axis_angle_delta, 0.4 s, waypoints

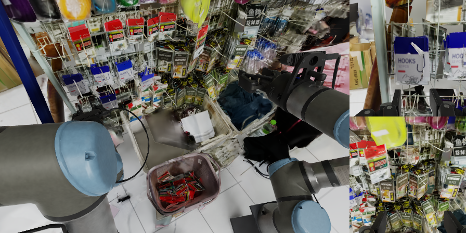R 396 -210 874, 90 4 -43, 5 -100 1, 75. L 527 338 607, 92 35 -16, 36 -93 0, 39. Camera 53 112 1229, 52 -17 -84, -17 -98 9

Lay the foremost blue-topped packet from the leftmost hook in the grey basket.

right position: 0.0 0.0 0.1; rotation: 0.45 -0.89 0.02 0.8; gripper: 7.5
left position: 5.5 2.0 -0.7; rotation: 0.42 -0.91 0.00 3.2; gripper: 3.9
